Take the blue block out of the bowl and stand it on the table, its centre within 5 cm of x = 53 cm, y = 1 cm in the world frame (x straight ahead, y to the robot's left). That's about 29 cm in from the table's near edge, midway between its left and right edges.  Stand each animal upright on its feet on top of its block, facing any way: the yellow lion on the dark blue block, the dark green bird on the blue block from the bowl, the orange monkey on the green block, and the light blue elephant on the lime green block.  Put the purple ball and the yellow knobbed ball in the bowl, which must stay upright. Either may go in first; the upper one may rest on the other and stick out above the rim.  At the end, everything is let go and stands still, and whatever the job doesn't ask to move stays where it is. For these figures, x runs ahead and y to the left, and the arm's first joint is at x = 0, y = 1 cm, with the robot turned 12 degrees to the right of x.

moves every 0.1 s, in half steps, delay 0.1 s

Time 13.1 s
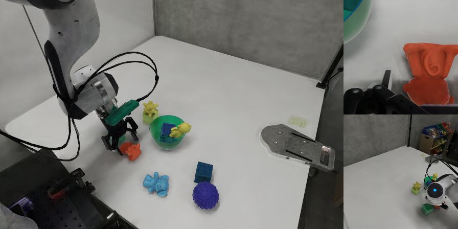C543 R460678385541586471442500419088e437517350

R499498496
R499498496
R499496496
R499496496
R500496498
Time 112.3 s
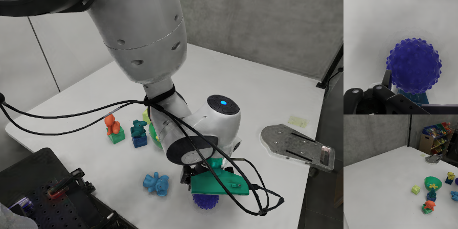C543 R527662333498600500400498503087e465505310

R522544506
R520542506
R520538506
R520538506
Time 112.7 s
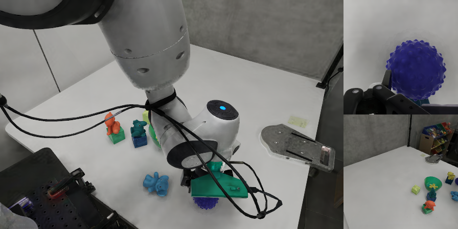C543 R527666333499600499400499503087e467507311

R520540506
R518536507
R518530507
R518526507
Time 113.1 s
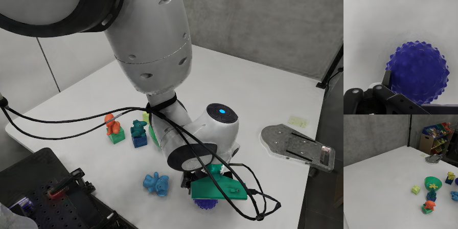C543 R527668333499600499400499503087e468509311

R516522507
R515522505
R515522505
R513520506
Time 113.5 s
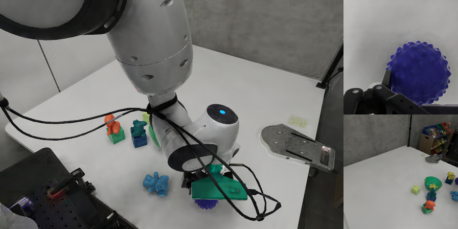C543 R528669334499600500400499503087e469510311

R509516504
R504510501
R500504500
hold
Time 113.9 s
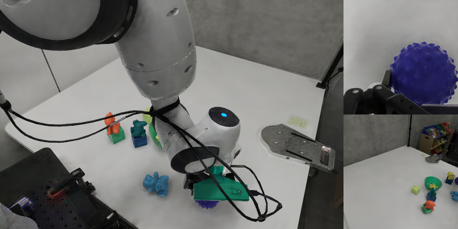C543 R529671334499600500400499503087e470512312

R498496498
R500494500
R500494500
R500494500
R500494500
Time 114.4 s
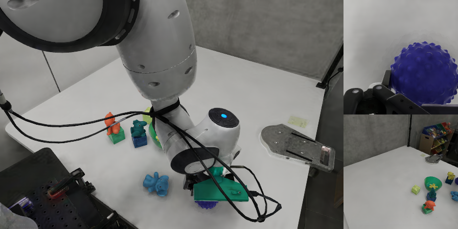C543 R529672334499600499400499503087e471513312

R500494500
R500494498
R500494498
R498494498
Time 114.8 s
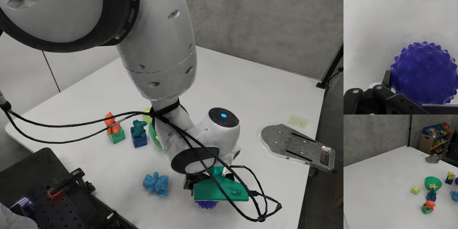C543 R529672334499600499400499503087e470513312

R498494498
R498496498
R495498497
R495498497
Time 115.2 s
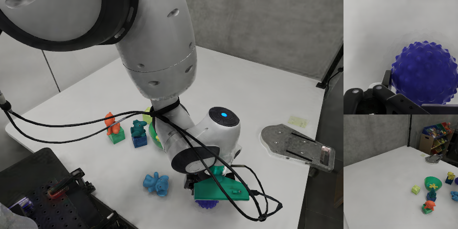C543 R530671335500600500400500503087e470512312

R495500497
R495500497
R495500497500500500460
R495498497500500500460
R498498498500500500460
R498502498500500500460
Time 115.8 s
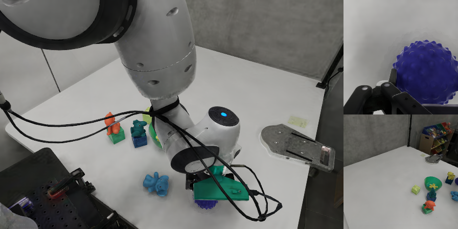C543 R529671334500600500400500503073e470512312

R500504498500500500460
R502504500500500500460
R502502500500500500460
R502502500
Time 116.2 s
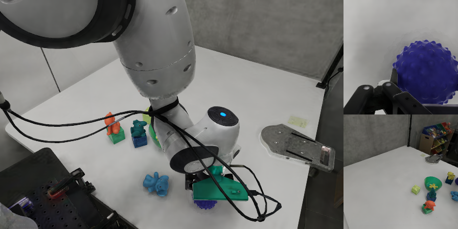C543 R529671334499600499400499503072e470511312

R502502500
R502502500
R502502500
R502482502
R502464502
R501426504500510500490
R497392505500522500490
R482360514500534502490
R470340522498542502490
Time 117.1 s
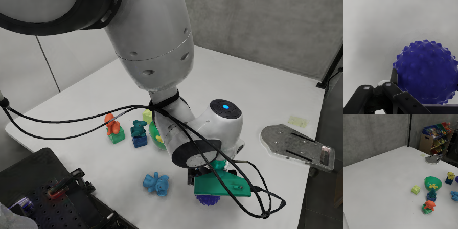C543 R531663335501600500400501509072e466507311

R453334540498548502490
R440338557500550502490
R429352573501552504490
R420364581503552504490
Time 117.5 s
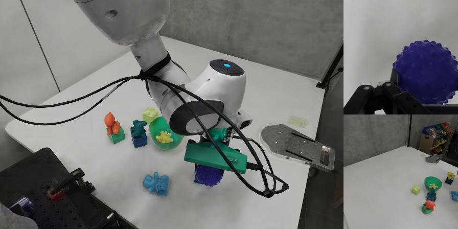C543 R528642341502600499405502531072e453494309

R416382590503552504490
R413396597503552504490
R417422594501546504490
R425442586501540504490
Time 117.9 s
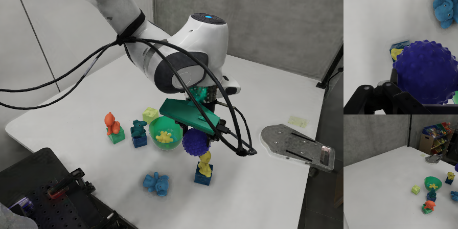C543 R518625355501600500416501555072e439486308

R433458576499536504490
R453472550498526502490
R453482552498524502490
R451488561498526502490
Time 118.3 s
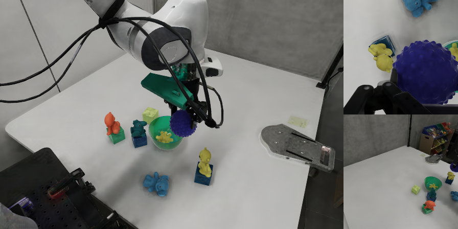C543 R509620367501600500427501568072e434484309

R443492574498530502490
R453492562498522502490
R455506564498522502490
R460518567498524502490
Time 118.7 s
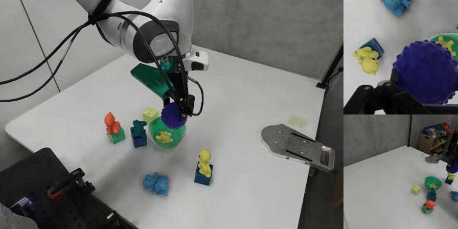C543 R502619375501600500437500578072e432484311

R458532576498528502490
R470530565498522502490
R476548564500522502490
R482562563500526502490
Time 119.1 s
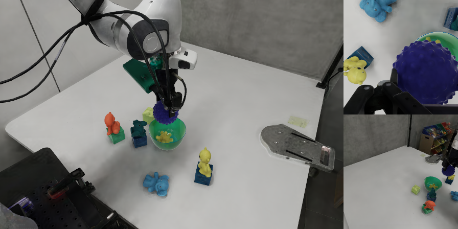C543 R496623382500600499447501585072e432485315

R480578565500530502490
R483564558500524502490
R486572554502524502490
R489580549502526502490
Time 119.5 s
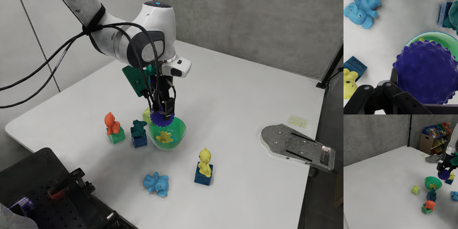C543 R493631387500600498458502591072e434489322

R492580544502528502490
R495584538502526502490
R498578533502522502490
R501568528502518502490
